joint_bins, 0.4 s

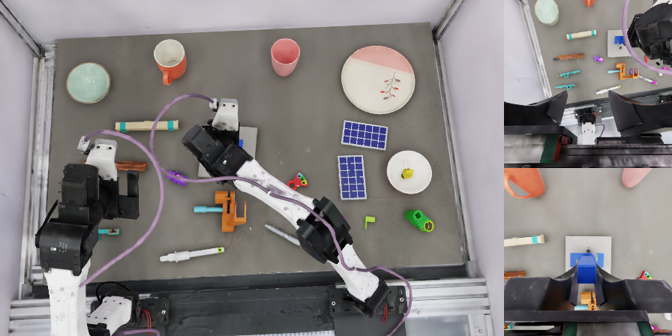R joints 49 129 115 -44 38 45, 419 41 116, 72 -8 -69, -13 -99 -1, 24. L joints -10 72 107 -85 0 -1, 239 267 349, 62 -10 -78, -15 -99 1, 86. Camera -14 -11 1441, 26 -1 -97, -5 -100 0

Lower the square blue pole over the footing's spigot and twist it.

128 128 127 128 128 128 0 128 128 128 128 128 128 255
